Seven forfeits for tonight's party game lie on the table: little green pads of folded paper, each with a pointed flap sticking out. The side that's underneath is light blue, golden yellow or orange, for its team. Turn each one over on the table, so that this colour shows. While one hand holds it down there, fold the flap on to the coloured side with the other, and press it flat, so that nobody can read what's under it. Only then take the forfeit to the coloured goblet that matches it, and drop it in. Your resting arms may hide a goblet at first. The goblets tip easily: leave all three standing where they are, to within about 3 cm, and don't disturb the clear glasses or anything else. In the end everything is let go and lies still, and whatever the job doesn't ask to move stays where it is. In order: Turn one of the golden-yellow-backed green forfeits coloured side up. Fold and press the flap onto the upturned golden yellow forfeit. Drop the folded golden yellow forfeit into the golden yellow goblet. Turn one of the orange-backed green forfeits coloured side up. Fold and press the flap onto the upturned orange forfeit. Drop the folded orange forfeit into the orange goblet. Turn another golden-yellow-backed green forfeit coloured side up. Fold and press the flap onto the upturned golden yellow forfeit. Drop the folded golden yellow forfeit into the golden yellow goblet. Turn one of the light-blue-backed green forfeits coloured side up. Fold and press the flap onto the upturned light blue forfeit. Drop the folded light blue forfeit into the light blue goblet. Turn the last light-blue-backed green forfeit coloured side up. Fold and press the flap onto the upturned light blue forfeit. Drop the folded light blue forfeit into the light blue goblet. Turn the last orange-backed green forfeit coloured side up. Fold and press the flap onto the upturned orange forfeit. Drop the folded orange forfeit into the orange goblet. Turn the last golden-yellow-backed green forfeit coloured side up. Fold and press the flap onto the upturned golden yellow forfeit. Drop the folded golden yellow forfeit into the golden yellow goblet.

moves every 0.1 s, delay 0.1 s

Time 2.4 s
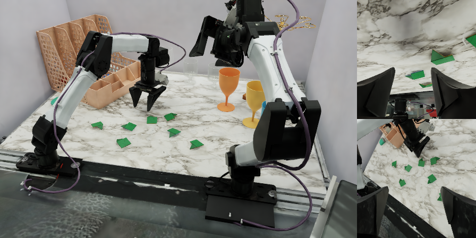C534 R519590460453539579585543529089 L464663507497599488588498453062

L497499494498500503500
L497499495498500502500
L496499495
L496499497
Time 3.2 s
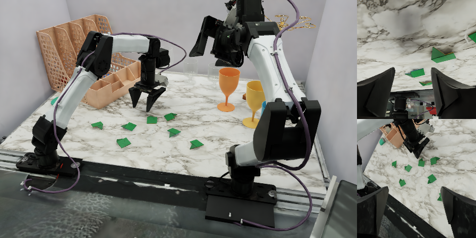C534 R519590460453539579585543529089 L463663505494599487588499453062

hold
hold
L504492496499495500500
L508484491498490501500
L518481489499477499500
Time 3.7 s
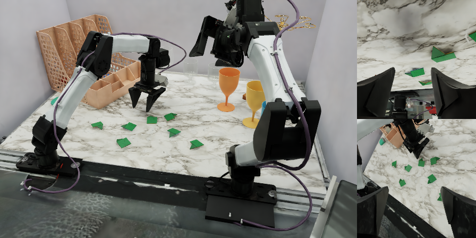C534 R519590460453539579585543529089 L463663505493599486589499454062

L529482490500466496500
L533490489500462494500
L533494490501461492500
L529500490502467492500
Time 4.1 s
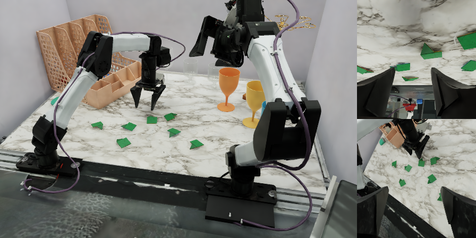C534 R519590460453539579585543529089 L467661502496599484598501480062

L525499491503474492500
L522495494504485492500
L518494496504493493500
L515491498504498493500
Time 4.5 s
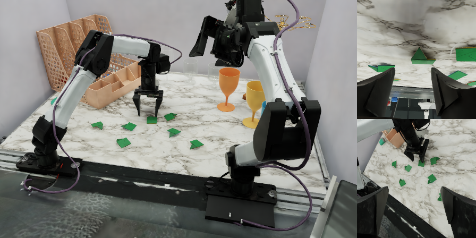C534 R519590460453539579585543529089 L470666498498598481600503502062

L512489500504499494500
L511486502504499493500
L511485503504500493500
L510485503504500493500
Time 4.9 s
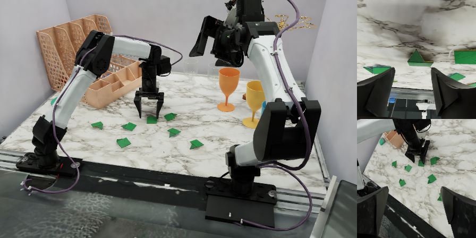C534 R519590460453539579585543529089 L471668497498598481600502504062

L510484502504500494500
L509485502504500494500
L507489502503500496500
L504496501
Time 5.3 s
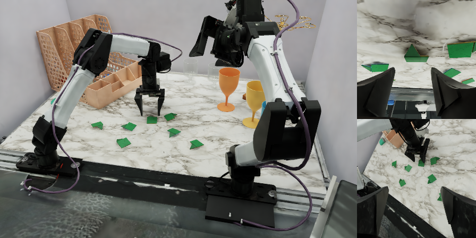C534 R519590460453539579585543529089 L473664497503599484600498504062

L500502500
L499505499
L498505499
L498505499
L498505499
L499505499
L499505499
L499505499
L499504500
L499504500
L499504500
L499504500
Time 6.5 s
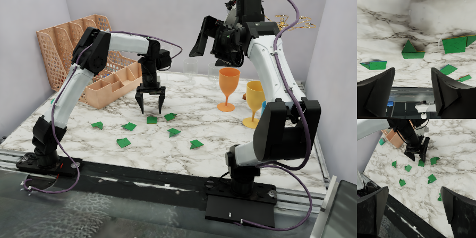C534 R519590460453539579585543529089 L474663497504599485600496504062

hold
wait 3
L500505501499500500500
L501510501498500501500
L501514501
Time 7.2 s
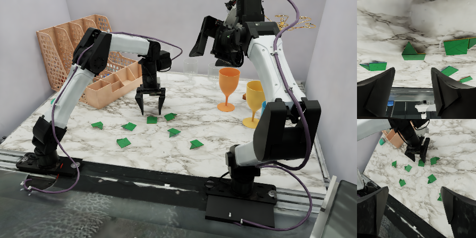C534 R519590460453539579585543529089 L473664497504599484600497504062

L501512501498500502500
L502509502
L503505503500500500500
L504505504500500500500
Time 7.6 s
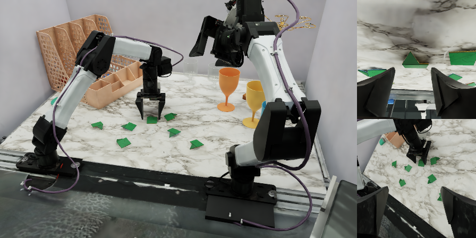C534 R519590460453539579585543529089 L473669496501598481600500504062

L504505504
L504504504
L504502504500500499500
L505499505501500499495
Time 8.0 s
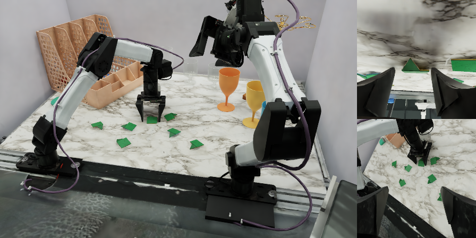C534 R519590460453539579585543529089 L473671496500598479600501505061

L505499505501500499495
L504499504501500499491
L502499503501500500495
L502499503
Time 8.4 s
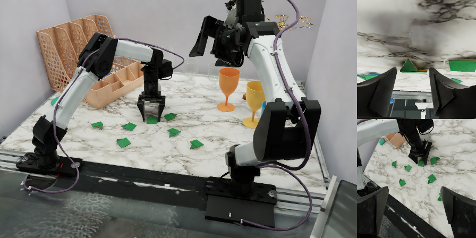C534 R519590460453539579585543529089 L473671496500598479600501505054

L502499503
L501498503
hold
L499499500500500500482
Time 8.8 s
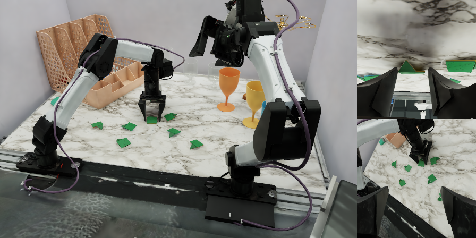C534 R519590460453539579585543529089 L474672497501598480600500505052

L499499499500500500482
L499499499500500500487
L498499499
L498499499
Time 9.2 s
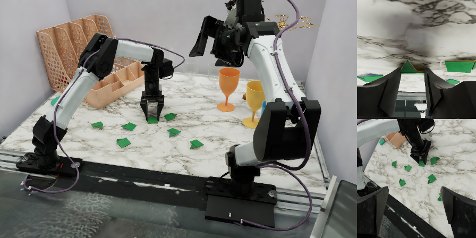C534 R519590460453539579585543529089 L474672497501598480600500505039

L498499499
L499499499500500500506
hold
L499499499
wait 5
